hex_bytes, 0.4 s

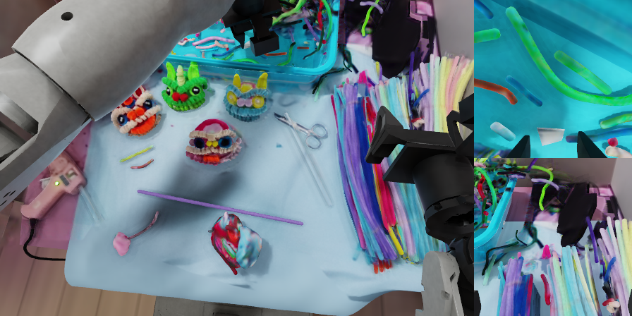R 232 357 175, 10 36 93, 99 1 -11, 89. L 6 471 411, 3 100 0, -95 3 -31, 29. Camera 510, -4 95 32, 100 4 0

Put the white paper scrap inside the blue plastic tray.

8008008008008008000298147F28047D78188A1AD1
